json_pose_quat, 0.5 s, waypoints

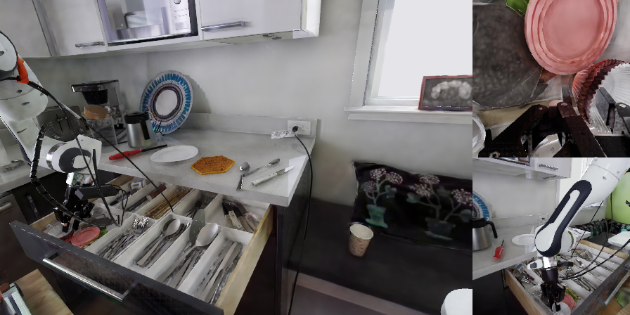R 270 328 -123, -44 5 -90, -88 -23 42, 33. Camera 86 -599 412, 74 56 -39, 58 -81 -6
{"arm": {"position": [0.270, 0.328, -0.123], "rotation": [0.123, 0.759, -0.610, -0.192], "gripper": 0.033}}

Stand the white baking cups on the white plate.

{"arm": {"position": [0.267, 0.328, -0.126], "rotation": [0.178, 0.749, -0.592, -0.237], "gripper": 0.017}}
